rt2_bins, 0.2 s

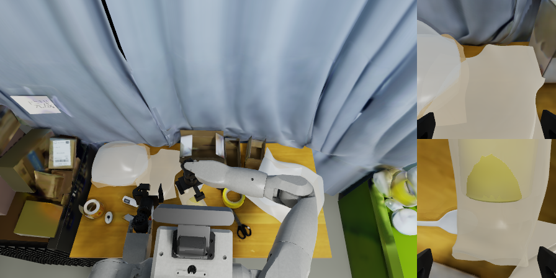R 456 63 111, -1 1 -100, -51 86 1, 89. L 438 252 142, 93 1 -37, 2 -100 1, 89. Camera -12 -34 1398, 50 2 -87, 6 -100 1

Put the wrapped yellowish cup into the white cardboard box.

0 131 131 122 127 128 129 2 128 128 128 128 128 128 2
